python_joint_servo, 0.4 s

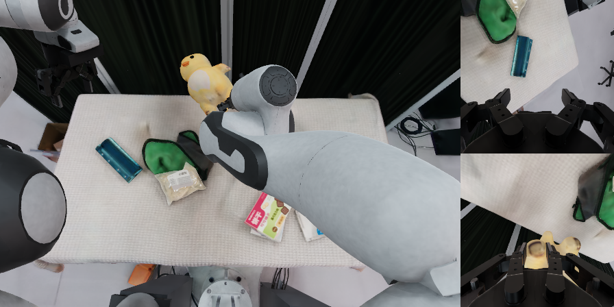R joints 32 16 -6 -125 18 171 109, 615 33 212, 45 25 -86, -57 82 -6, 31. L joints 9 23 5 -89 13 91 81, 546 450 279, -40 16 -90, -82 37 43, 85. Camera 193 16 851, 37 2 -93, 8 -100 1
right.servo_j([0.560, 0.278, -0.108, -2.177, 0.321, 2.990, 1.898])
right.gripper.move(0.031)
left.servo_j([0.166, 0.403, 0.088, -1.555, 0.224, 1.585, 1.414])
left.gripper.move(0.085)

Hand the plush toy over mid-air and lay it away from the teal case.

right.servo_j([0.523, 0.152, -0.282, -2.321, 0.247, 2.924, 1.999])
right.gripper.move(0.000)
left.servo_j([0.166, 0.395, 0.089, -1.568, 0.233, 1.593, 1.414])
